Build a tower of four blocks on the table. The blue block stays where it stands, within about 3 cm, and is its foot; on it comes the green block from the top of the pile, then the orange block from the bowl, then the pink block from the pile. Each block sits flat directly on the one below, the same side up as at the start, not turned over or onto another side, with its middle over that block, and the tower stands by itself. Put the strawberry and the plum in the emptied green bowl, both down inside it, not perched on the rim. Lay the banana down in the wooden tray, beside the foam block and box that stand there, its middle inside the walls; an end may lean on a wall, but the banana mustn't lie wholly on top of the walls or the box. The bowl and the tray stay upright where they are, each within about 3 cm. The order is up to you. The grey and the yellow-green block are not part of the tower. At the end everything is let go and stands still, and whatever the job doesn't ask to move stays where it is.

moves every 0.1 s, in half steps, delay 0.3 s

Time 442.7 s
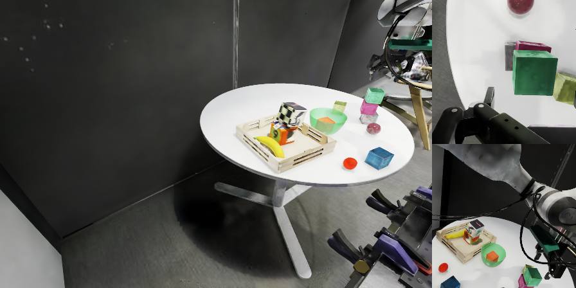C535 R675584481500600500406500533088e646498365

R501500495
R501500495
R500500496
R500500496
R500500496
R501500495
R501498495
R501498495
R500498496
R500498496
R498496497
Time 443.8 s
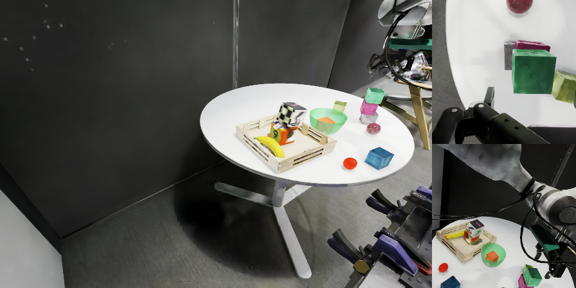C535 R675584481500600500406500533088e646498365

R499496498
hold
hold
hold
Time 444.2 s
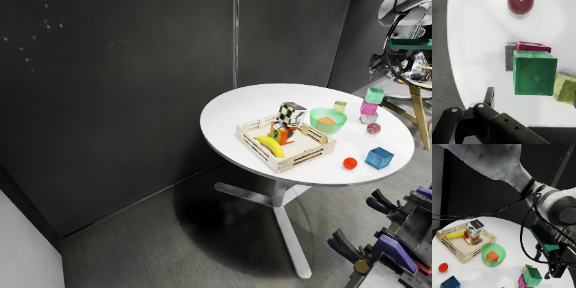C535 R675584480500600499406500533088e646497365

hold
hold
R492516502
R484532500
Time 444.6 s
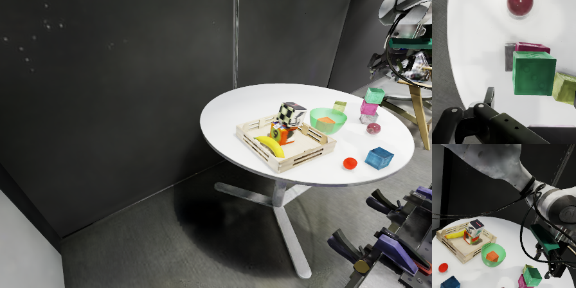C535 R675584480500600499406500533088e646497365

R484550500
R489558501
R496556505
R502546508
R504540511
R505536513
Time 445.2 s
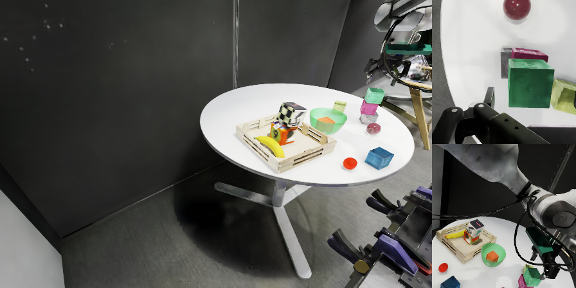C535 R672589479500600499405500533088e645497365

R503532514
R503532514
R504532516
R504532516
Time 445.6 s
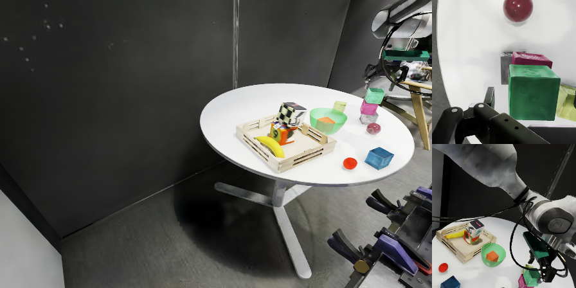C535 R672594478500600498406500533088e645498366

R504530516
R504524516
R504518516
R504514516
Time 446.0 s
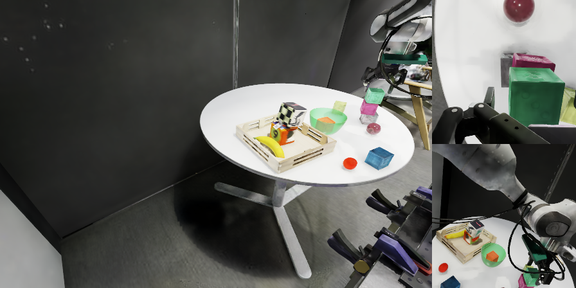C535 R672597478500600498406501533088e644499366

R504512516
R503510514
R502508512
R501504511
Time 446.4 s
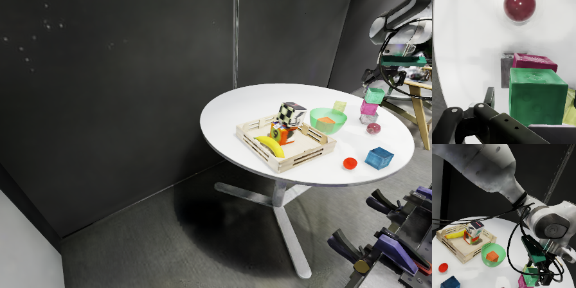C535 R672599478501600499406501533088e644499366

R500500509
R501498506
R502498503
hold
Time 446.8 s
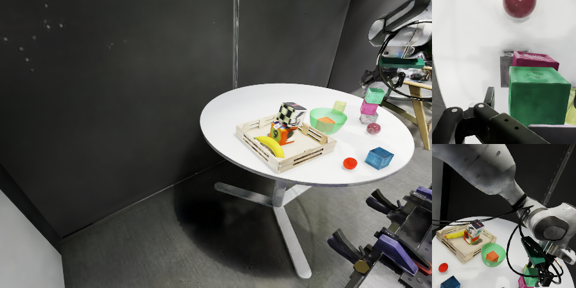C535 R672600479500600500406501533088e645500367

hold
hold
R500500496
R500498496
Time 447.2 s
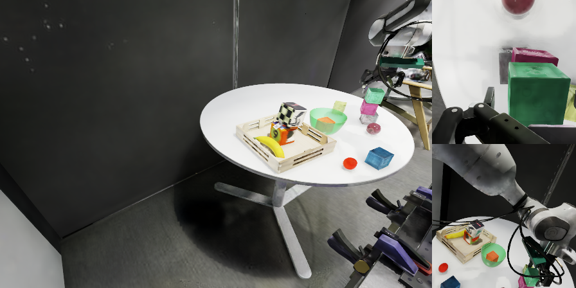C535 R672600480500600500406500533088e645501367

R500498496
R500498496
R498498497
R498498497
R498498497
R498498497
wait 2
R499498498500500500460
R499498498500500500460
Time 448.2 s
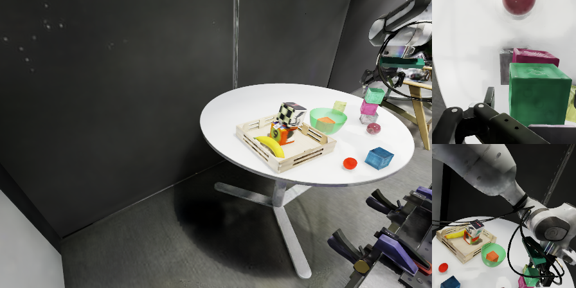C535 R672600480500600500406500534088e645501367

R499498498500500500460
R499498498500500500460
R499498498500500500460
R499500498500500500460
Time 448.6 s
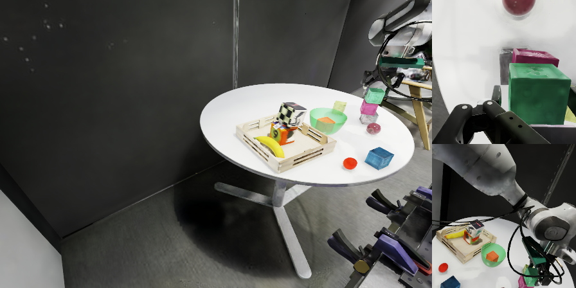C535 R672600480500600500406500533071e645501367

R499500498500500500460
R499500498500500500460
R498476492500498500460
R496450489
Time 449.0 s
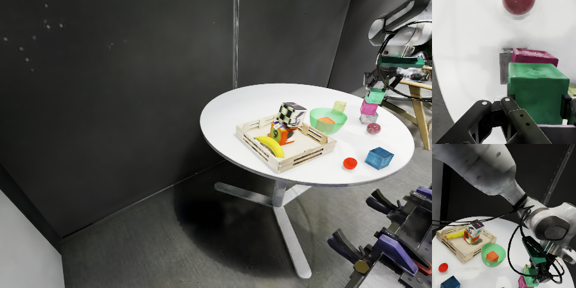C535 R672600480500600500406500533048e645501367

R484442461500490500490
R474444434498484501490
R465454407498480501490
R474470418500484500490
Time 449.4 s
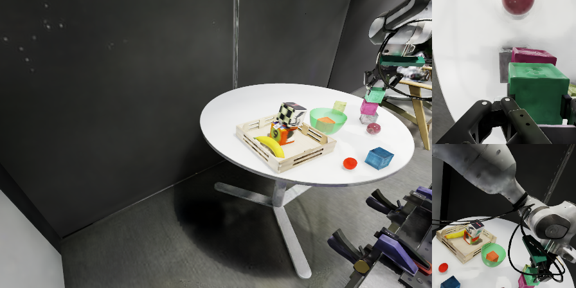C535 R672597480500600500406500533048e644499366

R474482414501482497490
R474492406502478496490
R469498398502474496490
R476498413504478495490
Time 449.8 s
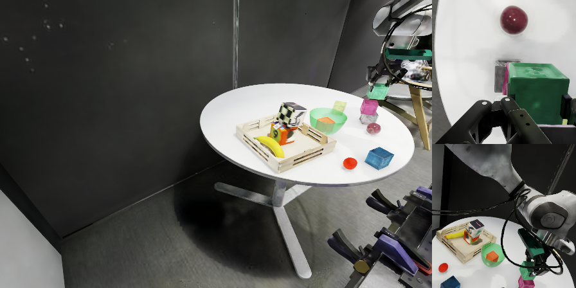C535 R667591472498600499404499527048e641489361

R472496410504476495490
R470496407504472495490
R466498400504468495490
R471496417504474495490
